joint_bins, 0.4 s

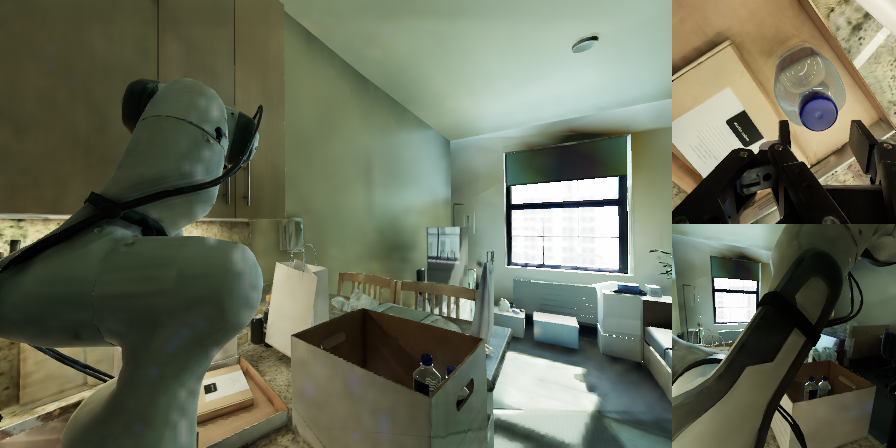R joints 38 26 27 -121 -22 144 45, 242 530 199, 1 1 -100, -59 80 0, 48. Camera -105 -336 541, 80 59 1, 59 -80 -1

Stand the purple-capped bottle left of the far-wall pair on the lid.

112 110 130 119 144 120 112 137
